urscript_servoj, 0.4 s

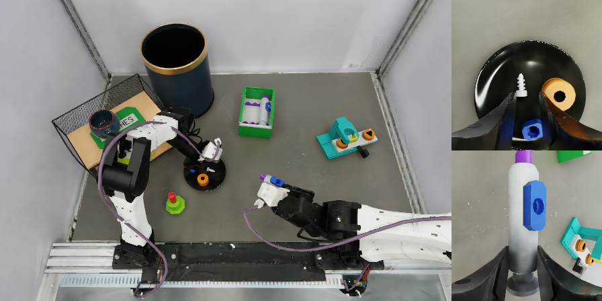R joints 75 51 31 -30 40 -14, 162 -135 125, 73 32 -61, 68 -39 62, 32. L joints -17 109 70 -54 44 94, 288 127 43, -24 -65 -72, -94 34 1, 30. Camera -157 31 965, 48 3 -87, 1 -100 -3
servoj([1.3163, 0.8984, 0.5441, -0.5279, 0.6946, -0.2445]) # right
rq_move(162) # right
servoj([-0.3042, 1.9023, 1.2262, -0.9469, 0.7595, 1.6378]) # left
rq_move(169) # left

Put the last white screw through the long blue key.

rq_move(255) # right
servoj([-0.3031, 1.9234, 1.1846, -0.8402, 0.7560, 1.5965]) # left
